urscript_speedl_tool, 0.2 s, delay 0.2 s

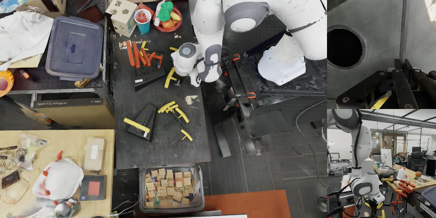R 96 1225 520, -2 100 2, -38 1 -92, 8. Camera 1272, 0 96 28, 100 0 0

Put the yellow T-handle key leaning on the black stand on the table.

speedl(in_tool([0.002, -0.004, 0.029, 0.00, 0.00, 0.00]), a=5)
rq_move(255)
